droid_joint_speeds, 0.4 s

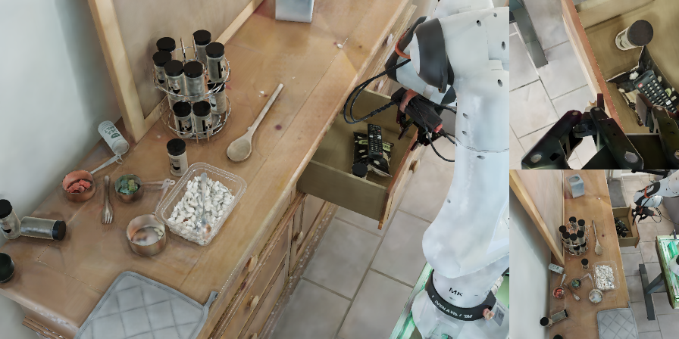R joints -29 20 -31 -135 39 145 16, 262 -415 225, 17 13 -98, 94 -30 12, 41. Camera 20 768 1462, 33 -55 -77, -85 -52 0

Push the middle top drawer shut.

[-0.21, 0.05, 0.02, -0.20, 0.78, 0.05, 0.32, 0.75]
